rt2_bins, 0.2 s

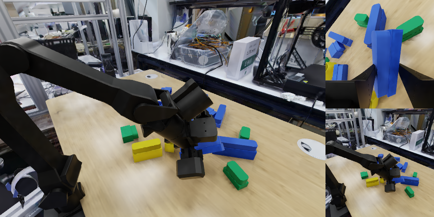R 352 -111 77, 62 -5 -78, -53 -76 -37, 38. Camera 110 -314 414, 44 71 -55, 84 -55 -4

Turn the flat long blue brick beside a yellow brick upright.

0 129 130 125 171 124 72 158
